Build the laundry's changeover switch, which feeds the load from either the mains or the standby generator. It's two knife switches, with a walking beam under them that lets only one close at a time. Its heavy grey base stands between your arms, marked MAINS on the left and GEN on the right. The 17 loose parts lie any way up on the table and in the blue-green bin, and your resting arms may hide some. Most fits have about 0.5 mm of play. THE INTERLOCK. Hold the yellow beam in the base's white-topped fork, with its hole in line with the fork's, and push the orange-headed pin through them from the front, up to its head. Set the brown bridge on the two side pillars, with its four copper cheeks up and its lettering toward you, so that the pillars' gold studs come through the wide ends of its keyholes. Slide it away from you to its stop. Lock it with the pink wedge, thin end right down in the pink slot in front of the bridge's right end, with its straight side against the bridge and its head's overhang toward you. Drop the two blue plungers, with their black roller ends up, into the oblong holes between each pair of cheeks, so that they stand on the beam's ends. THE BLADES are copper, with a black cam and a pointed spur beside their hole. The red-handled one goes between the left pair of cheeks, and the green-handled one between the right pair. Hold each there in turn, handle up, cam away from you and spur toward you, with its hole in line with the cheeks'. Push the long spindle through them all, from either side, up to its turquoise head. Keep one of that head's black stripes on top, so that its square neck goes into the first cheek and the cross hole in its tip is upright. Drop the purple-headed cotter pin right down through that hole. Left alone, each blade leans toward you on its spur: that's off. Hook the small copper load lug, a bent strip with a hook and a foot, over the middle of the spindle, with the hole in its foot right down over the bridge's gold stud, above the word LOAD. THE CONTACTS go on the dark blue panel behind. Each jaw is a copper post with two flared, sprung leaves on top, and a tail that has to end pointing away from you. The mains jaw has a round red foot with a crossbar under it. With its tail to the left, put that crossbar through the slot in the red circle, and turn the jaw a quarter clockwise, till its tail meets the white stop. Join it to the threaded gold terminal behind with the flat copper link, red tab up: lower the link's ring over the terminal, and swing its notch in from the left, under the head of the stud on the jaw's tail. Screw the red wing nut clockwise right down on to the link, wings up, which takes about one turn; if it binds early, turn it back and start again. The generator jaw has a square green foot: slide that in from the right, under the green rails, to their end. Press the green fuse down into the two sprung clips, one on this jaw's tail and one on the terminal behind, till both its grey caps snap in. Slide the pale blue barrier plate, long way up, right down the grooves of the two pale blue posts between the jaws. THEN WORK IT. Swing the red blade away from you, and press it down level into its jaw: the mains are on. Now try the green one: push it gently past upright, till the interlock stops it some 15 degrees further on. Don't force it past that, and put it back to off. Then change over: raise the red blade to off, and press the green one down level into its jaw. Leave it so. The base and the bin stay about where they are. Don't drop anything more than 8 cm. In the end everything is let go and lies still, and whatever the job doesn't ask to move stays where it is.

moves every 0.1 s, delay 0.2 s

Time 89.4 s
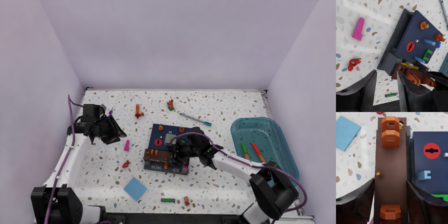C556 R498723342415551513514500599048 L448706359530582548581451533034

R500498500
R500498501
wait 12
R500500500
R500501500
R500502500
R500503500
R500503500
R500504500
R500504500
R500505500
R500506500
R500507500
R500508499
R500509499
R501510499
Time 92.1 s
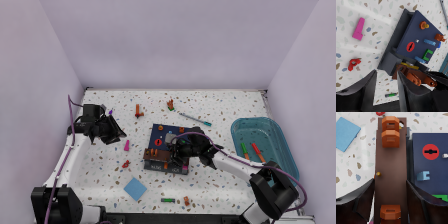C556 R498723342414550513514499599048 L448706359530582548581451533034

R501511498
R501513498
R501515498
R501517497
R501519497
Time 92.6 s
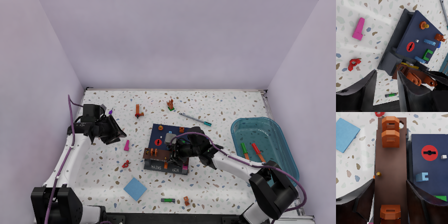C556 R498723343414549513514498599048 L448706359530582548581451533034

R502517496
R502516496
R503516495
R503516495
R503516494498499498490
